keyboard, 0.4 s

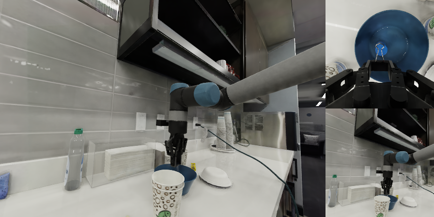R 62 160 494, 0 100 0, 62 0 78, 30. Camera 284, 0 -8 100, 100 -5 0

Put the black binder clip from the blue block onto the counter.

> d41 s26 x30
